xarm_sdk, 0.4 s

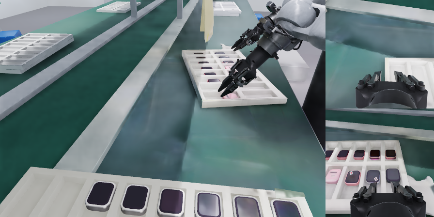R 318 -305 54, 75 23 -62, 29 -96 0, 35. L 371 160 57, 62 18 -76, 29 -96 1, 34. Camera 408 864 425, 19 -82 -54, -98 -22 -1
right.set_servo_cartesian([317.5, -304.7, 53.8, -179.7, -52.0, 16.4])
right.set_gripper_position(330)
left.set_servo_cartesian([370.8, 160.3, 57.2, 179.4, -40.2, 17.1])
left.set_gripper_position(325)

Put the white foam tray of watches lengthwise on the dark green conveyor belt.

right.set_servo_cartesian([318.9, -303.1, 45.0, -179.7, -52.0, 16.7])
right.set_gripper_position(325)
left.set_servo_cartesian([373.2, 160.7, 46.9, 179.5, -40.1, 16.9])
left.set_gripper_position(324)
